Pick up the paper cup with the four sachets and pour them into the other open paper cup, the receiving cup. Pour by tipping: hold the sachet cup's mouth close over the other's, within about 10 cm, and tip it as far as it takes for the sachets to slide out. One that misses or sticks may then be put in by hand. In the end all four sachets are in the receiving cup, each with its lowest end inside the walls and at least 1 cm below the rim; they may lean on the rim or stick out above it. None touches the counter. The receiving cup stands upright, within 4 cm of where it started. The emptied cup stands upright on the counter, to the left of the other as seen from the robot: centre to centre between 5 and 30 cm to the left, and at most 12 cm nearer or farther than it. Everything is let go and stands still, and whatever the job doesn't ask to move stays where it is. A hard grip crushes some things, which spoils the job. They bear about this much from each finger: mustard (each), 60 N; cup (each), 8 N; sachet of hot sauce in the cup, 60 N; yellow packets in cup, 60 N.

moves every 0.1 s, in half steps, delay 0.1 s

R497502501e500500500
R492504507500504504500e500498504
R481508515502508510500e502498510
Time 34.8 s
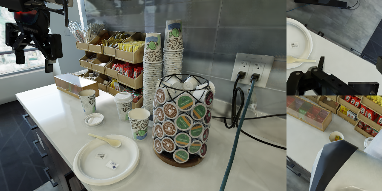C526 R426534356477597495405478523088e385457254

R465514527502512517500e502496517
R455520539504520522500e505494525
R446524551503526529500e506494532
R439526561503530533500e506492539
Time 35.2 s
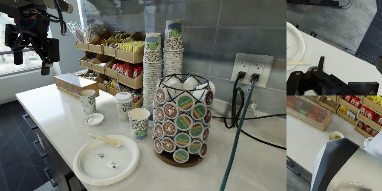C526 R420536359467594498409469528088e385456257

R434526569503536538500e507492547
R434526578503540542500e507492551
R435526586501546546500e510494555
R438524592499550549500e512494558
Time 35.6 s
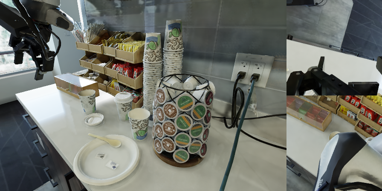C526 R409540369448585507424450542088e387455263

R443522596495556552500e513496561
R452520601494560554500e515498562
R461518604491562556500e517500563
R475518604490566558500e518502564
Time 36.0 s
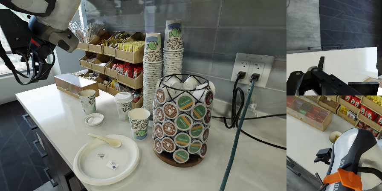C526 R400542383431568523455434560088e389455271

R490520605487568559500e522504566
R506524605485570560500e523506564
R520528603484572561500e525508565
R535532597481572562500e527510564
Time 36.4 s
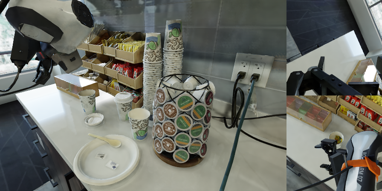C526 R399545399425547546500430572088e392455280

R547538590478572563500e528512562
R561544582478572563500e529514561
R570550573477570560500e529516556
R576556562478568559500e528516553
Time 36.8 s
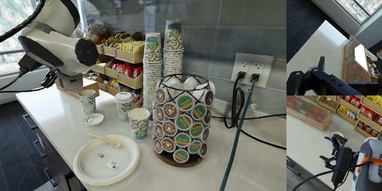C526 R407551411434529569547444569088e397457289

R580562551477566558500e528518551
R581566540477564556500e528518546
R580568528479560552500e526518541
R577566520481556549500e525518538
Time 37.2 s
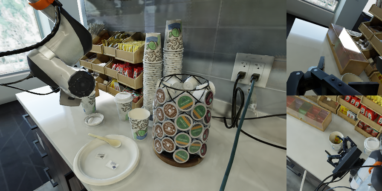C526 R419561417452521585579468552088e401460296

R573564511483552545500e524516533
R566560508483546541500e521514529
R555554502486540536500e517514524
R547546500489534530500e513510518
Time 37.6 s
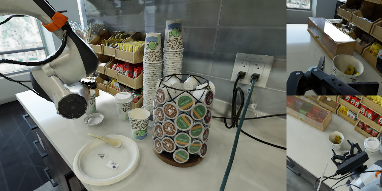C526 R429570418470520593594488533088e404462301

R537536499490526524500e510508515
R525524500493520517500e507506508
R515512501496512512500e503502504
R508504502498508508500
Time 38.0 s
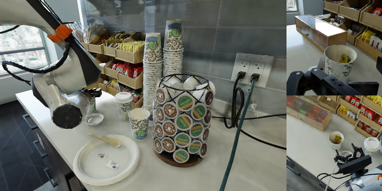C526 R433575418477520595597497524088e406463303

R505500503497506505500
R505498503497506505500
R504498502497506505500
hold
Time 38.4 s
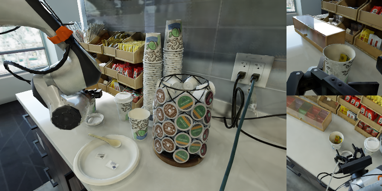C526 R434575418478521595597499522088e406463303

hold
hold
R500496500
R500496500
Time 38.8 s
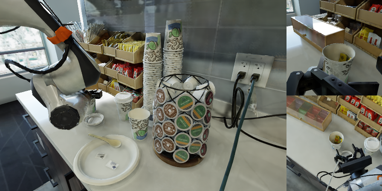C526 R434576418479521595598500521088e406463303

R500496500
R500496500
hold
hold
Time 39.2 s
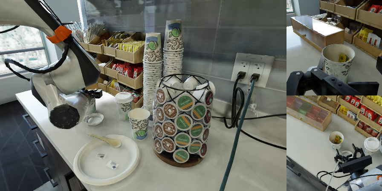C526 R434575418479521596598500521088e405463303

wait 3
R494530499
R488560501
R485582503
R484600514
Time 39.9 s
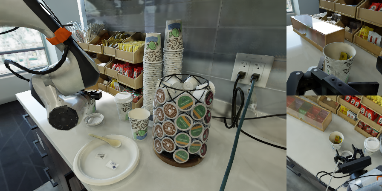C526 R433579417480522595598502520088e407465305

R483606523
R489602530505496496500
R488586557505496496500
R488570579507498495500
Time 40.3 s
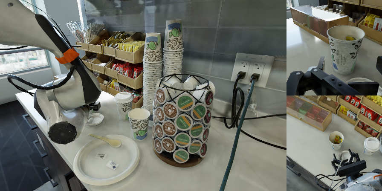C526 R430592418480523595598503520088e411470313

R487554586507498495500
R485540585505496494500
R490530576503496495500
R496524563503498495500
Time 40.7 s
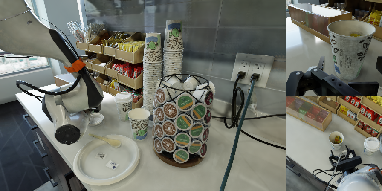C526 R427596429479521595598503521088e412476320

R501522555501500494500
R501520546
R500522538
R500520534
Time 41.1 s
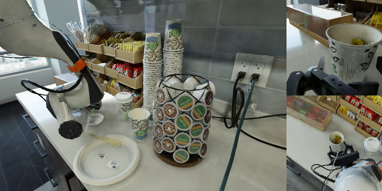C526 R426596435479521596598502521088e412478323

R501520532
R502520526
R502520526
R500522525
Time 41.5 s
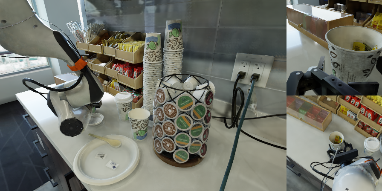C526 R425596437479521596598502521088e412479324

R500522525
R500522525
R500520521
R502520517
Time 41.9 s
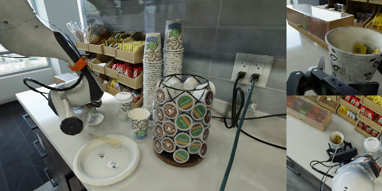C526 R425597439479521596598501521088e412479325

R504520514
R504520514
R504520514
R503518511
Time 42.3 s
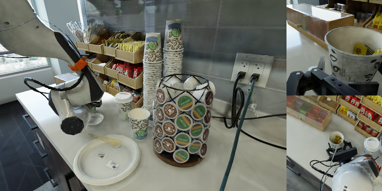C526 R425597440479521596598501521088e412480326

R503514508
R503508504
R504502500
R504496497
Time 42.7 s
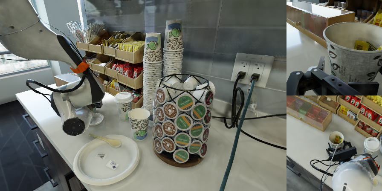C526 R425600441479521595598501521088e413482327

R502494496
R499494497
R499494497
R499494497
R499494497
R499494497
R499494497
R499494497
R497496496
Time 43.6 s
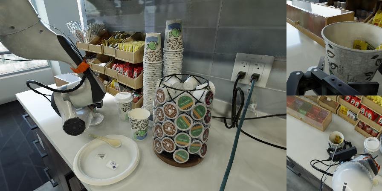C526 R426599441479521595598500521088e412482327

R497498496
R497500496
R497500496
R498500495
R497500496
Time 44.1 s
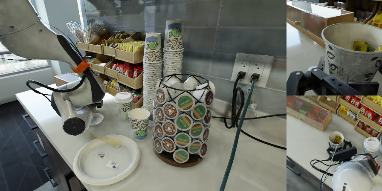C526 R426599441479521595598500521088e412482327

hold
hold
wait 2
R500498500502500501490
R500498500502500501490
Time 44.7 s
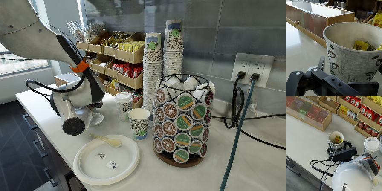C526 R425599441479521595598500521086e412482327

R500498500502500501493
hold
hold
hold
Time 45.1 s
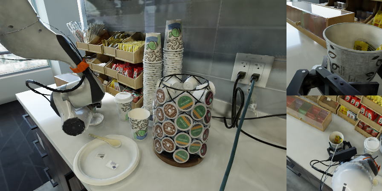C526 R425599441479521596598500521078e412482327

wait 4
R506492501
R512482502
R512462502
R509446500
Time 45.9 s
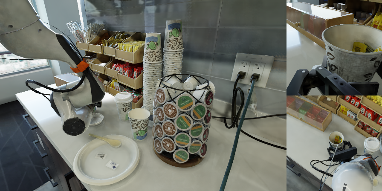C526 R426597441480520596598499521078e412480326

R503426499
R500416496
R497404492495498502500
R493396492492496503500
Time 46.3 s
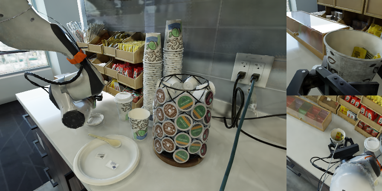C526 R428586442481518597598498519078e410476321

R489426492492494503500
R485456490492494503500
R485488490492496503500
R486508493492496503500
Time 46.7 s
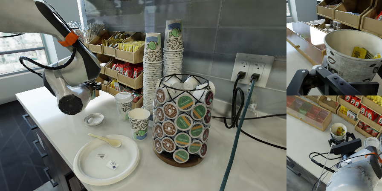C526 R428575441481518597598499519078e406470316

R488512496492496503500
R489510499493496501500
R492506503493496501500
R496500503
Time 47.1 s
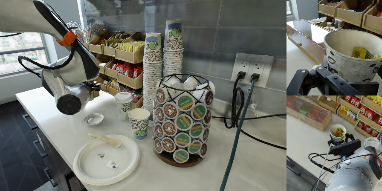C526 R427577440480520596598500521078e406470315

R500496504
R503494506
R504496505
R503500504
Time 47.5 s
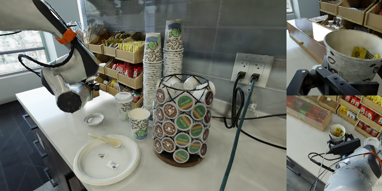C526 R427576441479521595598500521078e406469315

hold
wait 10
R510484494500506513500
R518464487499512529500
R531452476501518541500
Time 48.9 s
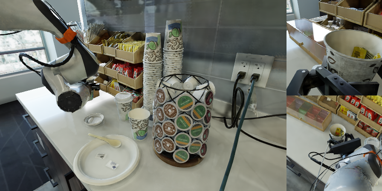C526 R427576441480521596598506520078e406469314

R539444464504522545500
R543446453507526547500
R545448445511528549500
R546454438512530549500
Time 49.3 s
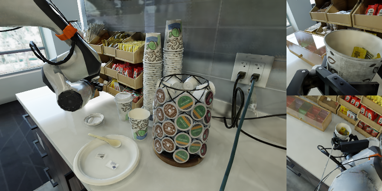C526 R434571438485518597596527509078e406467311

R547458436515530549500
R550460434515530549500
R550462434518528548500
R554462431520528549500
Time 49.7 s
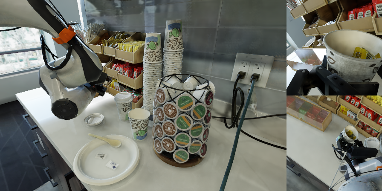C526 R442568431495511599587550499078e407466307

R559464431521528547500
R561468431521528547500
R564470430523528546500
R564472430525528547500
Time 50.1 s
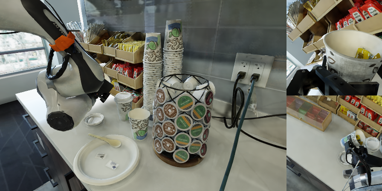C526 R449567424503505600574567494078e408465305

R565474428526528545500
R567478429526526545500
R568480430527524543500
R571486429529524544500
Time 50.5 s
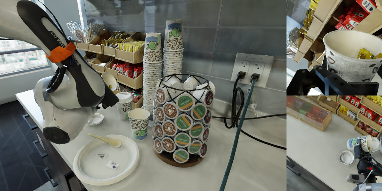C526 R459565415515496599553585495078e411465303

R575492431529522544500
R572502436530520543500
R566506442526518536500
R557508451524516531500
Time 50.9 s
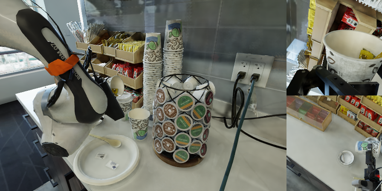C526 R469566407524489596532595503078e414466303

R541502465517512520500
R534502470514510516500
R532500474513510514500
R533498476513510514500
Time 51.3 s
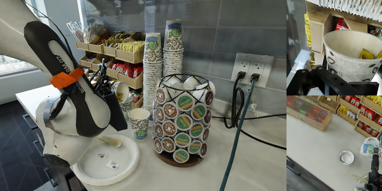C526 R473568404527487595521598507078e418468304

R533500476512510511500
R534502477511508510500e524510497
R534502479511508508500e525510495
R533500481511508508500
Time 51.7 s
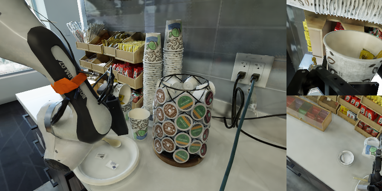C526 R476570401530486594514598510078e420469304

R526500484510506507500
R519496490507504504500
R513492493506504501500
R510490494505504498500
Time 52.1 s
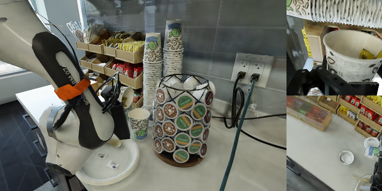C526 R478571400532486594510599512078e422470304

R507490495506504497500
R508490493505504496500
R508490493505504496500
R508492493
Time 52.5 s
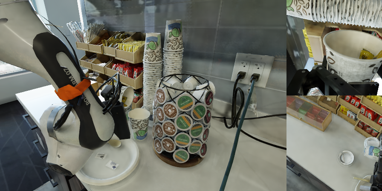C526 R478570400532484593510599513078e422471304

R507496495
R504498497
hold
hold
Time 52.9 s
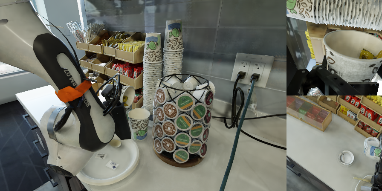C526 R479569400532483593511598514078e423471304

hold
hold
hold
hold
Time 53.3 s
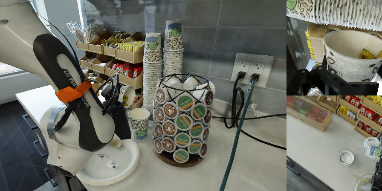C526 R479569400533483593512598514078e423471304

hold
R506502492505496516500
R516502486511494531500
R525502479515492544500
R528500476518488552500
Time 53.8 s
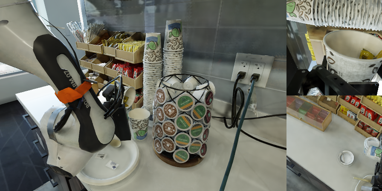C526 R481570398534483592503598517078e423471303

R527500478519486555500
R524498483520484556500
R523500487520484556500
R522500489521482554500
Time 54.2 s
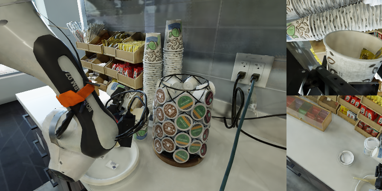C526 R486570395536483592476593527078e425471302

R523502491521482554500
R523502490520482553500
R516502495514484539500
R507500499508488524500
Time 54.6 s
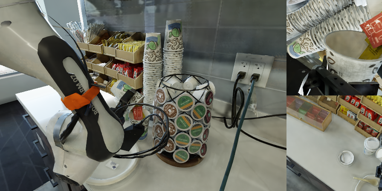C526 R489570392536482592454582534078e427472301

R501500503504490514500
R495498504502490510500
R495488504501490507500
R498478504500492504500
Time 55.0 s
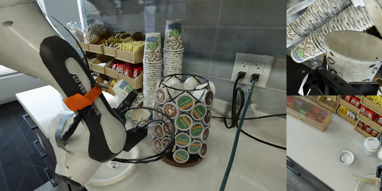C526 R490570392536482592450579535078e427472300

R496454503500492504500
R496430500500492504500
R496438500484500467500
R493456496467508429500
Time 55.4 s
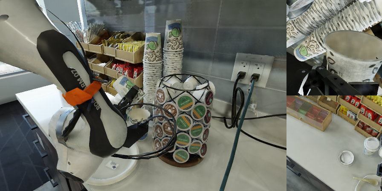C526 R491563394535480592453581536078e425470299

R488476493456516398500
R483494493450518384500
R483502493449520378500
R485502494448520376500
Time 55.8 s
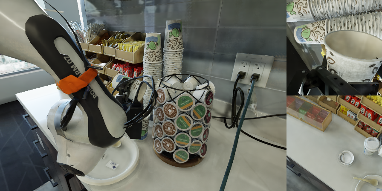C526 R491561393535480592507598518078e422468298

R487498495448520376500
R487496495449520374500
R487496495462514412500
R488494496477506449500
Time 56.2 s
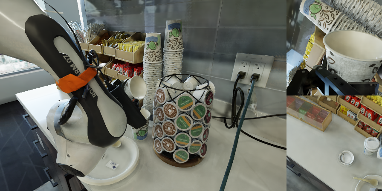C526 R491561393534481592564577492078e421468299

R489494494487500477500
R490494493491498491500
R490494493493498496500
R489494494495498497500
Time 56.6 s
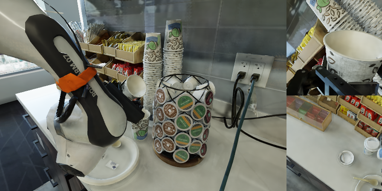C526 R491561393534481592570570488078e421468299

R488494496
R490496497
R492498498
hold
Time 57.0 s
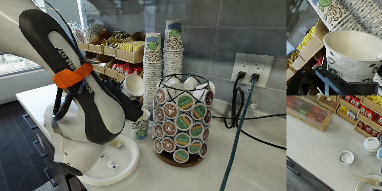C526 R490560393534482593571569487078e419467299

hold
R502504501
R502504501
R504504502
R504504502
R504504502
R504504502
R504504502
R504504502
R504502502
R504502502
